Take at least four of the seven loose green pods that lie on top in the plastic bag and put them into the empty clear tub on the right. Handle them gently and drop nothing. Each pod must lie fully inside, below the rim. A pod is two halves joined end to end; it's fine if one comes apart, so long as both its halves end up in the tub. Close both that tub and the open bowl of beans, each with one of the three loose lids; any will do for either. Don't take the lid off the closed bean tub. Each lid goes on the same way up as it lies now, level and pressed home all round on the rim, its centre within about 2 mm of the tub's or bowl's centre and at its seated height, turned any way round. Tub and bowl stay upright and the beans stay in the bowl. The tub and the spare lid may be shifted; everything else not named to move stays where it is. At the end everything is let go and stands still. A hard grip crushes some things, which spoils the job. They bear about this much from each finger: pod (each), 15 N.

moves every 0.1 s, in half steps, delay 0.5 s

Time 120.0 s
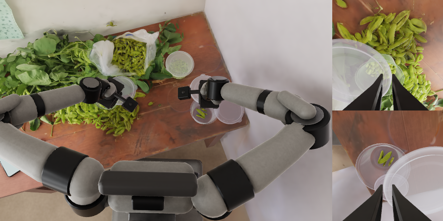C573 R537764335499600500502501600013e577655285 L449766337498600499448498414013e399663286

R502500474 L476500497502494499490
R502502474 L478502498
R501502477 L481502499502496499490
R502502478 L482502501
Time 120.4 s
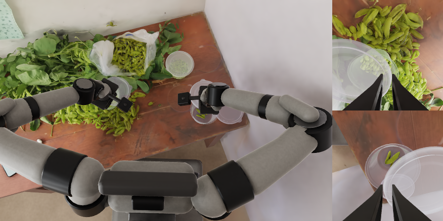C573 R537765329500600499502501600013e578655283 L445766336499600499451498413013e397662283

R503500480 L484502500502496499490
R502500487 L489502501
R502504492 L496508500
R502510495 L498512501
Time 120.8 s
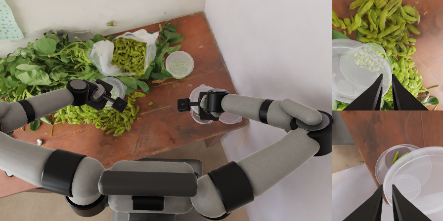C573 R537765324499600500502500600013e579654281 L440765335499600499454498411013e396660280

R502514492 L498516501
R502514492 L500514500
R502514492 L500516500
R503514494 L503514501
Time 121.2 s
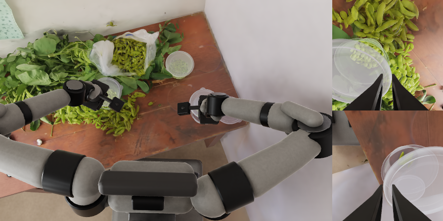C573 R537766322499600500502500600013e580654280 L437765335498600499456498410013e395660279

R503514494 L503514501
R503514494 L503514501
R503514494 L502514499
R503514494 L502514499
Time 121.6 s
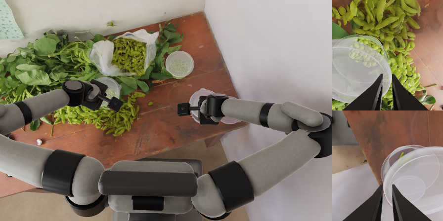C573 R537767321499600500503500600013e580655280 L436767336498600499457498410013e395660279

R503514494 L503514501
R503514494 L503516501501502497490
R503514494 L504516500
R503514494 L503514501
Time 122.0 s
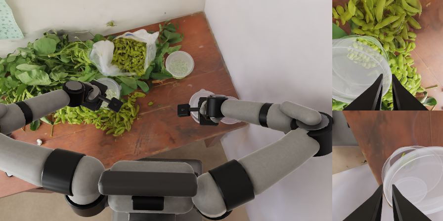C573 R537769321499600500503500600013e580656281 L435768336498600499457499410013e395661280

R504512495 L505508502
R504508495 L504506503
R503504498 L504504503
R503504498 L505504502
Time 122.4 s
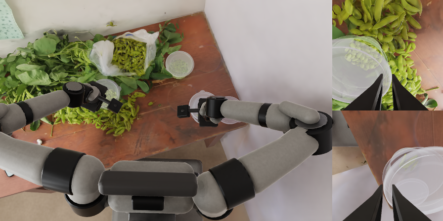C573 R537771320499600500503500600013e580658282 L435770335498600499457498410013e395662280

R503504496 L506504503
R503504498 L505504504
R503502496 L503502501
hold
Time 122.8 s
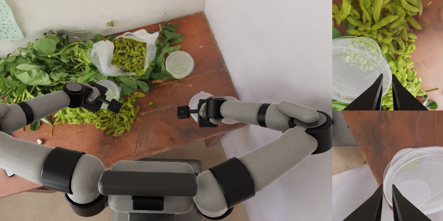C573 R537772320499600500503500600013e580658283 L435771335499600498458498409013e395663281

hold
hold
hold
R501506497 L500506500
R503510496 L497510499
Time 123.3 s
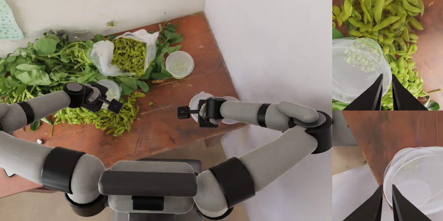C573 R537772320500600500503500600013e580659283 L435772336499600499457499410013e395663281

R503512494 L497514499
R503510498 L497512499500498500490
R501510502 L500510500
R499510503 L500510500
R499510503 L500512500
R499508503 L500510500
R500508504 L498510501
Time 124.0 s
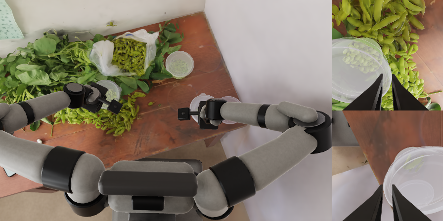C573 R538774319500600500504500600013e580660283 L435773336499600500457499410013e395664281

R499510503 L498510501
R497508504 L498510501
R497508504 L498510501
R498508505 L497510502
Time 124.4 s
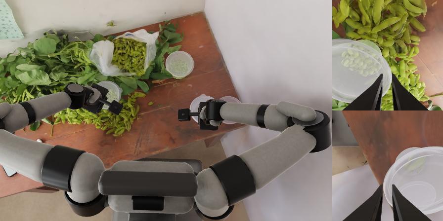C573 R538776318500600499504501600013e580661284 L435775335500600500456500410013e396665282

R499508503 L497508499
R498508501 L501510497
R499508503 L501512497
R497506504 L501510497
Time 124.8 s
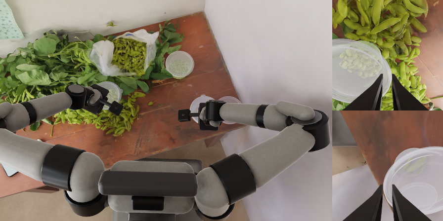C573 R538777319500600500504500600013e580662285 L435777335500600500456500410013e396666283

R499504503 L498504501
R499504503
R499504503
R499504503
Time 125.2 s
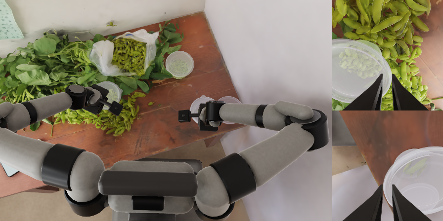C573 R538779318501600499504501600013e580663285 L435778336500600500456500410013e396667283

R499504503
R497504504
R499504503
R499504503
R499504503
R499504503
R499504503
R499504503
R499504503
R500500500 L499500498
R500498500 L500496500
R499498503503500501514 L500496500500500500514
R499498503503500501513 L500496500500500500513
R499494503503498501512 L500492500500500500512
R498490501 L500488500
R499478498 L500478500
R499468503 L497470499
R500464504 L499462498
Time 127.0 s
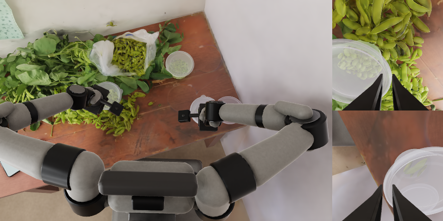C573 R538779319501600500504500600019e580663285 L436779336500600500456500410018e396667284

R501468502 L496466497
R500468496 L498468492
R498468492 L498468488
R498466492 L498466485
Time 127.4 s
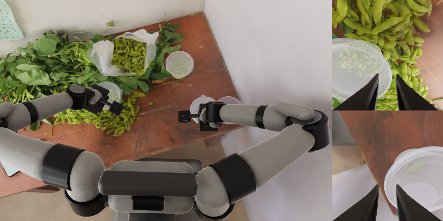C573 R538777318500600501503499600025e580662284 L436777336500600501457500410025e396666283

R500466491 L498466488
R501470490 L498468488
R499472487 L500470484
R498470485 L501470481
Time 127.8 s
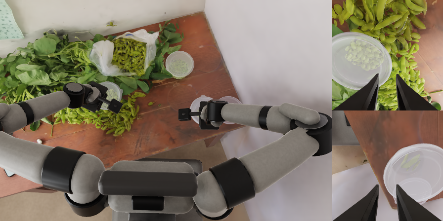C573 R538771318500600502502498600025e581658281 L435771336500600501457501410025e395663280

R500468484 L498470480
R501470486 L498468480
R500470484 L498468480
R499474487 L499472482
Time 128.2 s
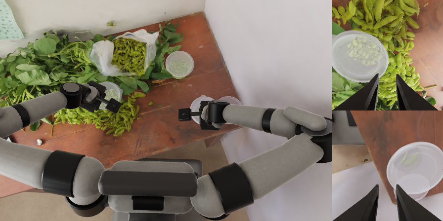C573 R538766317500600502502498600025e581654277 L435766334499600501457501410025e395659276

R501484493 L499484489
R502492499 L500492491
R499496498 L502496492
R499496498 L503496494
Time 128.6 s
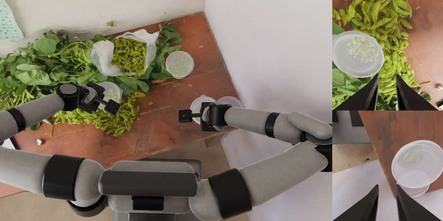C573 R538761314500600502502498600025e581650272 L435761331499600501457501410025e394656272

R499496498 L502496495
R499496498 L502496495
L503496496
hold
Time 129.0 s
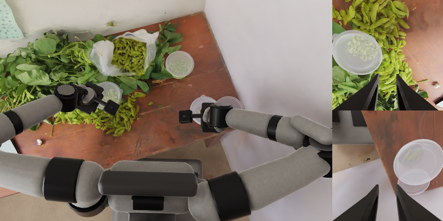C573 R538759313500600502502498600025e581649270 L434758330499600501457501410025e394655270

hold
hold
hold
hold
hold
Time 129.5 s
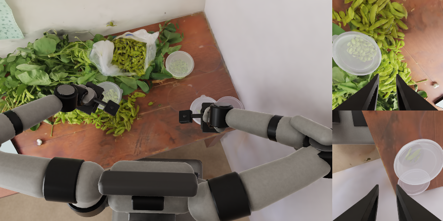C573 R538758313500600502502498600025e581648269 L435758330499600500457500410025e394655269

hold
hold
hold
hold
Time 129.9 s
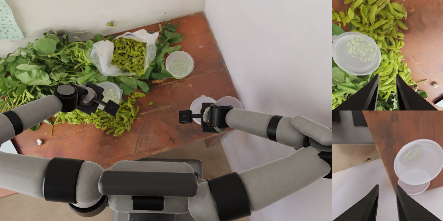C573 R538758313500600501502499600025e581648269 L435758330499600500457500410025e394654269

hold
hold
hold
hold
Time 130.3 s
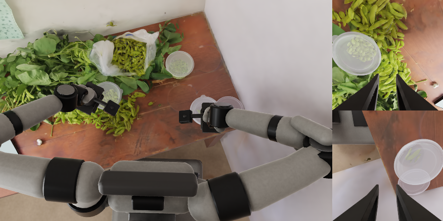C573 R538758313500600501502499600025e581648269 L435758330499600500457500410025e394654269

done
